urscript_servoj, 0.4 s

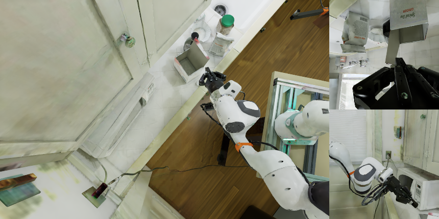R joints 87 65 -71 -155 31 179 65, 477 -161 229, 34 -77 -53, 92 40 0, 0. Camera 612 209 1201, 3 -14 -99, -98 -21 1
servoj([1.5182, 1.1258, -1.2352, -2.7033, 0.5453, 3.1265, 1.1299])
rq_move(255)

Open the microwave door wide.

servoj([1.6068, 1.1562, -1.2744, -2.6696, 0.5365, 3.0335, 1.1489])
